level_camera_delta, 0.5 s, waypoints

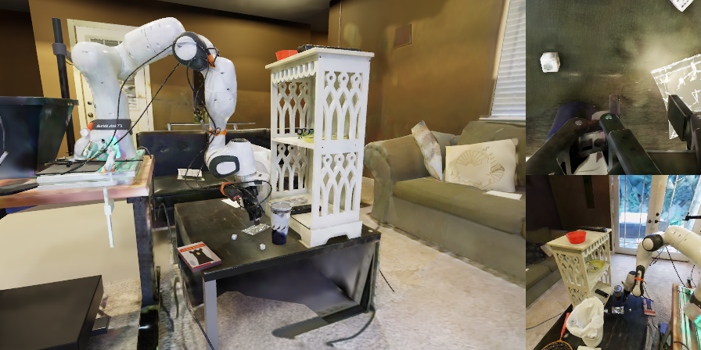R -35 432 1096, 15 98 14, -46 -6 89, 42. Camera 517, 0 21 98, 100 0 0

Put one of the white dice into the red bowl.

R516510412497497493501
